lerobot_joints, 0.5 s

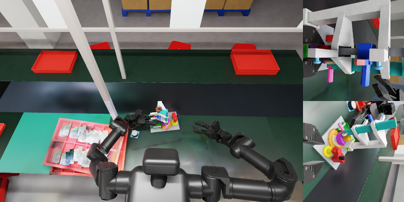R joints -45 -102 76 -124 -68 -4 19, 420 -264 183, 54 65 -53, 77 -64 0, 36. L joints -34 35 -44 -79 30 4 -51, 498 4 97, 18 -92 -33, -98 -19 0, 23. Camera -89 12 1319, 53 3 -85, 3 -100 -2
{"right_j1.pos": -44.8, "right_j2.pos": -101.6, "right_j3.pos": 75.7, "right_j4.pos": -124.4, "right_j5.pos": -67.6, "right_j6.pos": -4.0, "right_j7.pos": 18.8, "right_grip.pos": 33, "left_j1.pos": -33.7, "left_j2.pos": 35.2, "left_j3.pos": -44.4, "left_j4.pos": -78.5, "left_j5.pos": 29.8, "left_j6.pos": 3.9, "left_j7.pos": -51.0, "left_grip.pos": 22}

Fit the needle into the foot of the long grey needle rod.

{"right_j1.pos": -44.8, "right_j2.pos": -101.6, "right_j3.pos": 75.7, "right_j4.pos": -124.4, "right_j5.pos": -67.6, "right_j6.pos": -4.0, "right_j7.pos": 18.8, "right_grip.pos": 35, "left_j1.pos": -32.6, "left_j2.pos": 36.4, "left_j3.pos": -43.9, "left_j4.pos": -81.9, "left_j5.pos": 30.5, "left_j6.pos": 5.7, "left_j7.pos": -48.2, "left_grip.pos": 0}
